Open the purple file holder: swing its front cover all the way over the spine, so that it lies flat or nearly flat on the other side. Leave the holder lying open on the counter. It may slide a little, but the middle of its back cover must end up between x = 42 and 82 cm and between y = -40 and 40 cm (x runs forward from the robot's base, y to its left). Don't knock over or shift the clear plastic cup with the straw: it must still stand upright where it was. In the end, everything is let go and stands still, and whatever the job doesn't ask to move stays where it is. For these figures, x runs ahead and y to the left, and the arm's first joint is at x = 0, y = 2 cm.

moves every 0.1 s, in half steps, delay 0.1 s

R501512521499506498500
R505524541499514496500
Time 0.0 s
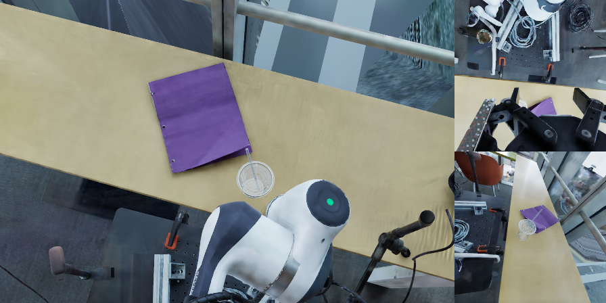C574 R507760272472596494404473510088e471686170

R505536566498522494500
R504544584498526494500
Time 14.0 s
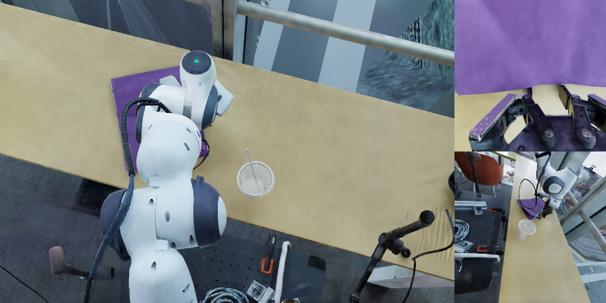C574 R480855374500600500482500598048e468721279

R498492490
R500496494
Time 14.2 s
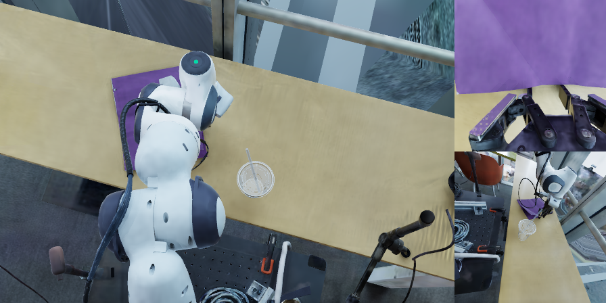C574 R480854374500600500483500599048e468720278

hold
hold
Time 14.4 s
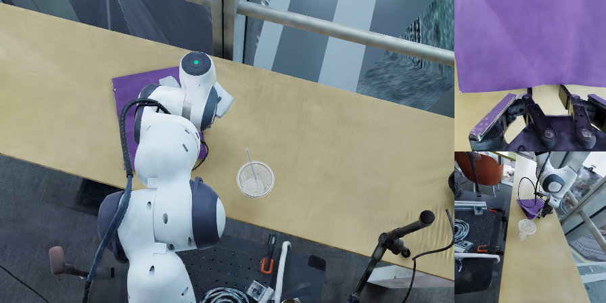C574 R480854373500600499483501599048e468719278

hold
hold
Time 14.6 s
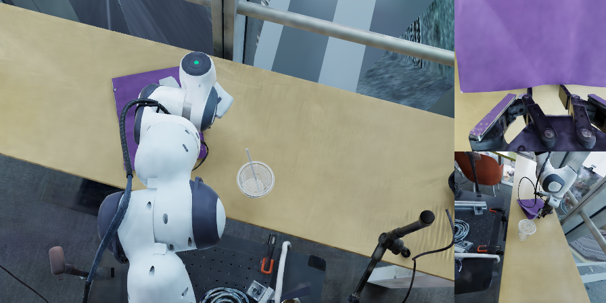C574 R480854373500600499483501599048e468719278

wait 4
R501502504
R501502504
R501502504
R500502504
R501502504
R501502504
R500502504
R500502504
R505480502504498499500
R508460499506498500500
R511432483516494503500
R510408464523490504500
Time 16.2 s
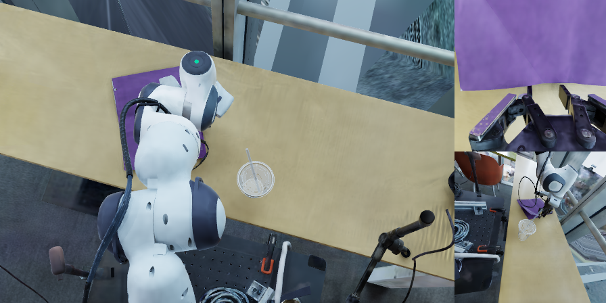C574 R480852374500600500483499599048e468718277

R504398430530486506500
R496398399533484507500
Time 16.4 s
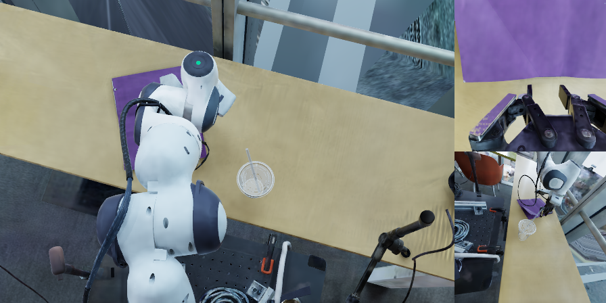C574 R481847374499600506481494598048e469714275

R484412378533484507500
R479426369531484508500
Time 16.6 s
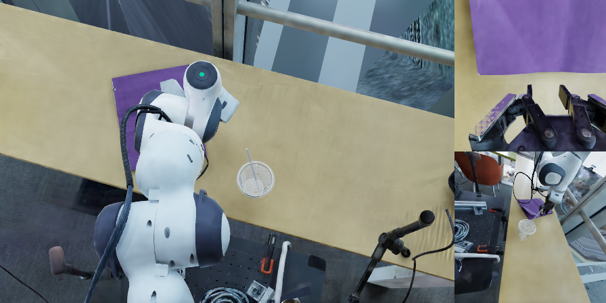C574 R481841371497599514479485597048e470706269

R481442379527486505500
R483460391525486504500
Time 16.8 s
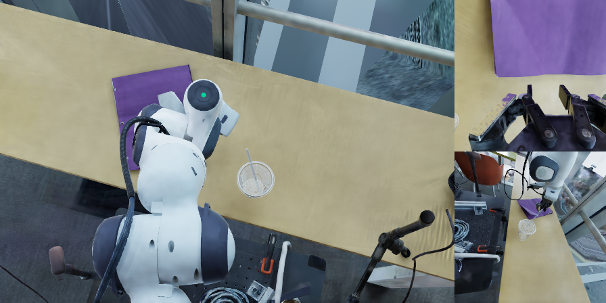C574 R480836364494597522476478595048e472699263

R486472405524488502500
R491480418523488500500
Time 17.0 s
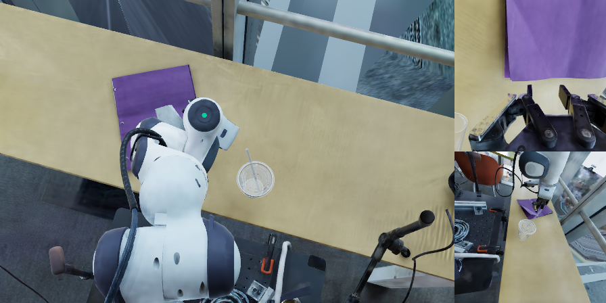C574 R478834357492596527475472593048e474695258

R496484431521490499500
R499484441516490498500
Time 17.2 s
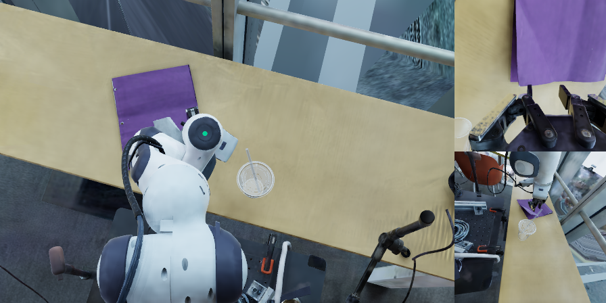C574 R476834353489594532474466590048e476693255

R504484454513492495500
R506488464511492496500
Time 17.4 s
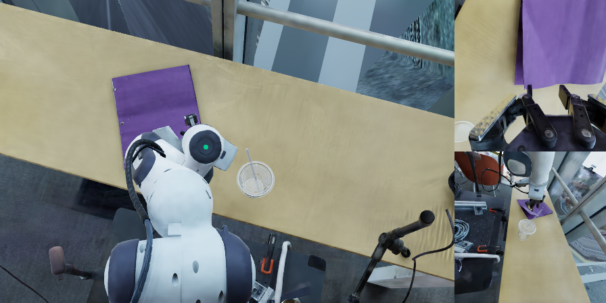C574 R475834350488593535473463589048e479692254

R505492468513494495500
R504498471513494495500
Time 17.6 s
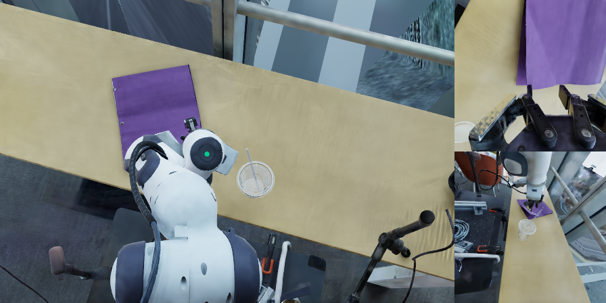C574 R475834348487592537472461588048e482692253

R505504473513494495500
R505510474511494496500
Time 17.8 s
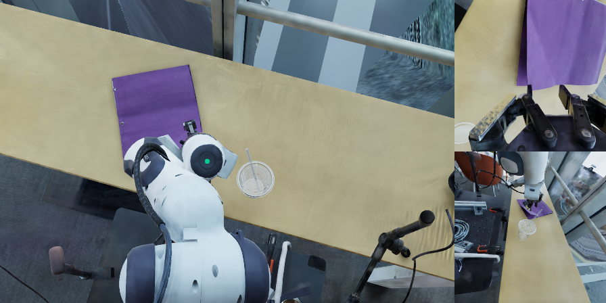C574 R475833347486591540471458586048e486692252

R506510481509494495500
R505508485506496493500
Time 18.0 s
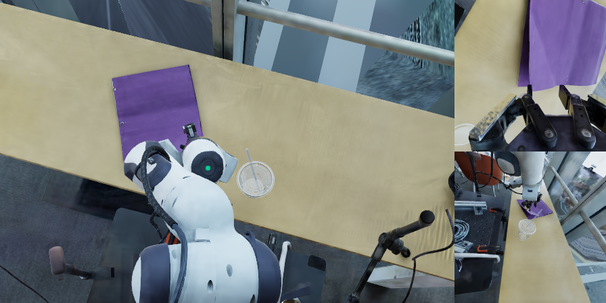C574 R475834346486590542471456585048e489693252

R505504490504496494500
R503500490504496494500
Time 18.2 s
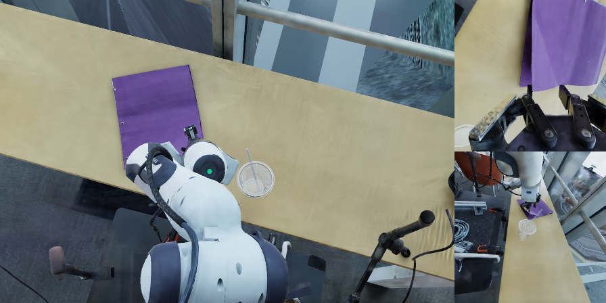C574 R475834345486590542471456585048e492693253

R504496492504496494500
R505496492504496494500
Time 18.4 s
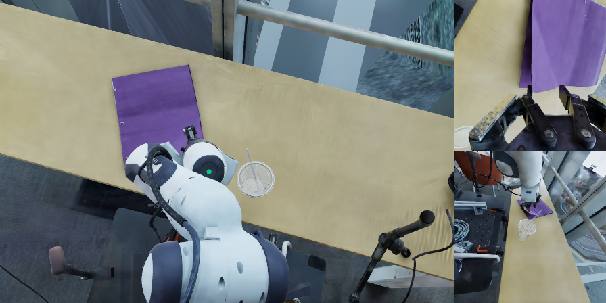C574 R475834345486589542470455584048e492694253

R505500492502498495500
R504500492
